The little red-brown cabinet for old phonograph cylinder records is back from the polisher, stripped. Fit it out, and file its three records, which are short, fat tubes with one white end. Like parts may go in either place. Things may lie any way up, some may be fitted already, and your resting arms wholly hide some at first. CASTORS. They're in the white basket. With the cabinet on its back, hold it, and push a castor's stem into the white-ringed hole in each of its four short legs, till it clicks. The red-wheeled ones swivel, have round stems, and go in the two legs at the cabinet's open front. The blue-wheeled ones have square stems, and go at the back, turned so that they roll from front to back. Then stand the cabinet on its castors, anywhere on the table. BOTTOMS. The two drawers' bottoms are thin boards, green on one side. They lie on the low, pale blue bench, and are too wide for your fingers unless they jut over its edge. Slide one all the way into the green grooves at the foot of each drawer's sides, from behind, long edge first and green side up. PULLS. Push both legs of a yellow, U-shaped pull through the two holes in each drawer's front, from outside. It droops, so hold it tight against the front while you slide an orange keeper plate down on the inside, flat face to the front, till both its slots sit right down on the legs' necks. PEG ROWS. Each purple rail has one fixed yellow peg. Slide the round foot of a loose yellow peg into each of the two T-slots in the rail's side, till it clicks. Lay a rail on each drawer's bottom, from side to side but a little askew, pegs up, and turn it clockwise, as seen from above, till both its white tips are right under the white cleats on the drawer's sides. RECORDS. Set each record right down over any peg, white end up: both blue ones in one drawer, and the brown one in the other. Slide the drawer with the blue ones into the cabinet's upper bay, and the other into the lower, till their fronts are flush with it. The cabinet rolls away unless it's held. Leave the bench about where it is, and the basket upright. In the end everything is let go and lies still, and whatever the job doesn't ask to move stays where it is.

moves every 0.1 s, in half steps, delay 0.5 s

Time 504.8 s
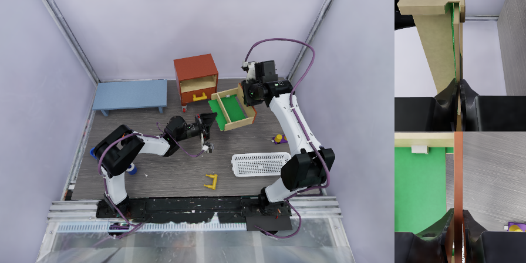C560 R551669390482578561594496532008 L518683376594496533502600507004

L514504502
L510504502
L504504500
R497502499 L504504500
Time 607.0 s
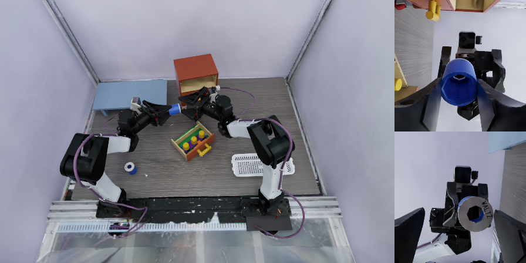C560 R483682393413501550503600504081 L464685391569509572509400504043

R490504493 L516462497514504496490
R490504493 L516462497514504496490
R490504493 L516462497514504496490
R490504493 L516462497514506496490
R490504493 L516462497514506496490
R500500500500500500500 L500500500500500500490
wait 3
L500496500
R499496498 L500494500
R500496500 L495494498
R499496498 L489494496
R499496498 L485492496500500500490
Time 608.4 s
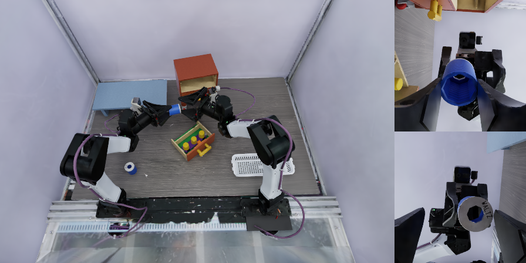C560 R483682393413502550504600503081 L464685391569510572509401505043

R500496500 L482490495
L483484497
L483478497498498501490
R501496502 L486468498500498500490
R502496504 L488458499504498500490
R505498506 L489458500508498499490
R506498508 L490462502508498499490
R506502508 L492464501510498498490
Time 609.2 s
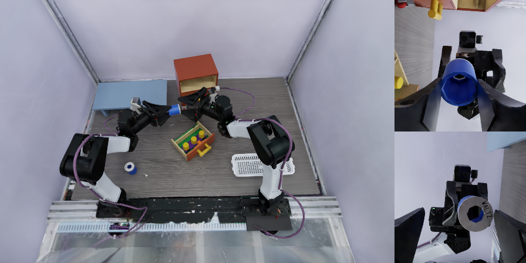C560 R483682392413502549504600503081 L463685390570511571509401506043

R506502508 L492464501508498499490
R506502508 L490464502510498498490
R503502507 L490464502510498498490
R504502509 L492466501510498498490
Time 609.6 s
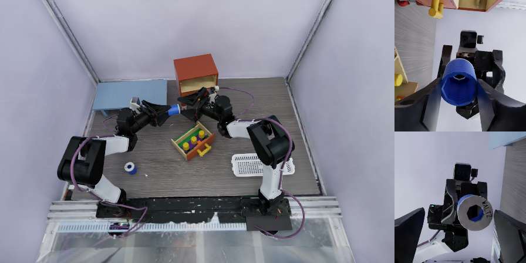C560 R482682391412501548503600504081 L463685390569513571510401508043

R507504510 L492472501508500499490
R522504529499514498500 L493498499
R528504538499516498500 L495518498494500501490
R526502534500516500500 L494526501492498501490
R519500528502514499500 L495526502492498501490
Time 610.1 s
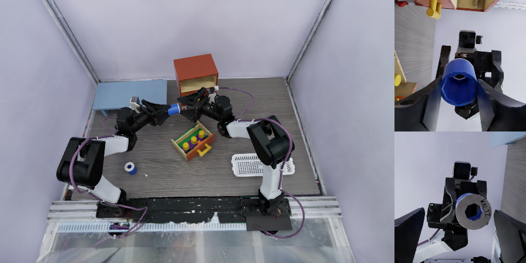C560 R481681390411500545502600504081 L463682390569511571509401506043

R510500517502510499500 L495524502492498501490
R502500505 L495524502492498501490
R501500502 L495524502492498501490
L497522499492498501490
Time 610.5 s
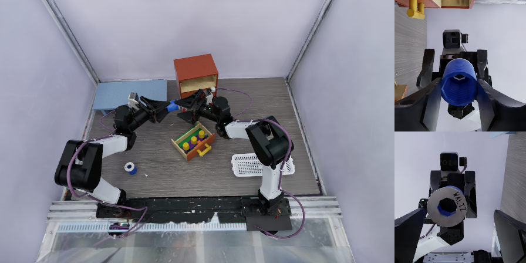C560 R480682388410501543503600503081 L463677390570506571508400501043

L499518498494500501490
L499514498
L499510498
L499506498
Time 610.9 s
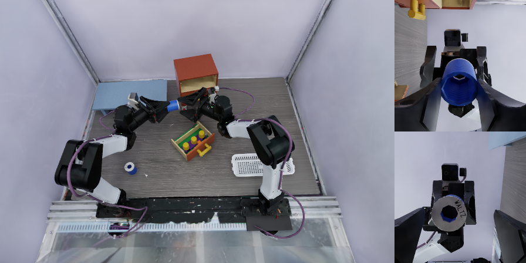C560 R482682391412501548503600503081 L463677390570507571508400501043

hold
hold
hold
hold
